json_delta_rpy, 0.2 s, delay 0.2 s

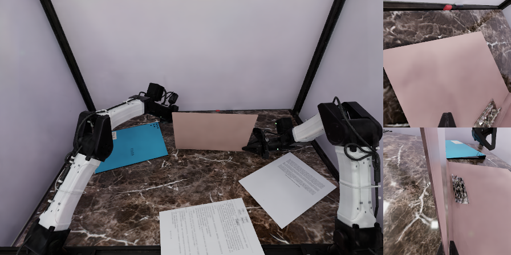R 415 -216 36, 11 96 -26, 99 -7 13, 4. L 567 64 85, 35 -70 -63, -43 -71 56, 0. Camera -185 2 657, 77 1 -64, 0 -100 -2

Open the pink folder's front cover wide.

{"right": {"position": {"x": 0.0, "y": 0.0, "z": 0.2}, "grip": 0.00}, "left": {"position": {"x": 0.1, "y": 0.5, "z": 0.0}}}
